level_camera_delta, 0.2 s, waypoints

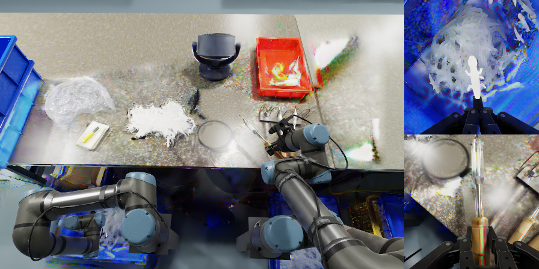R 303 944 439, -23 92 31, 80 0 60, 29. L -705 1588 159, 0 100 0, 65 0 -76, 1. Camera 1813, -1 88 47, 100 1 0

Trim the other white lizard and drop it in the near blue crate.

R500500500500500500471 L508509499500499500499
